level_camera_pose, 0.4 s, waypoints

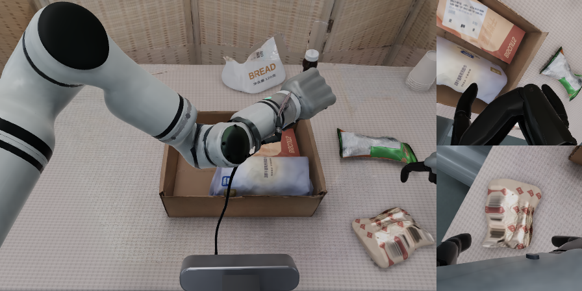R 400 567 279, -26 93 -25, -48 10 87, 88, tips -6 85 134, -14 157 140, -19 80 84, -35 83 78, -48 85 62. L 165 501 438, 15 99 3, 86 -15 49, 86, tips 34 78 132, 50 151 137, 34 80 72, 52 83 65, 65 78 56. Camera 713, -2 81 59, 100 3 0
R600642320474593475452510587088t500500500i500500500m500500500r500500500l500500500 L541625360515599503586485549086t500500500i500500500m500500500r500500500l500500500

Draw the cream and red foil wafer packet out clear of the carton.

R600642320474593475452510587095 L540623359516599503586485549095
